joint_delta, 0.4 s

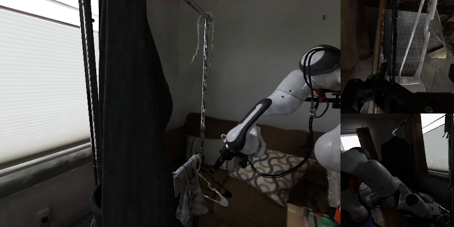R joints -81 37 47 -141 0 188 -52, 509 -248 353, 52 8 -85, -11 99 3, 85. Camera 192 588 838, 59 -79 -19, -80 -60 0

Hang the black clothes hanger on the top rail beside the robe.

R430573539505544574399500
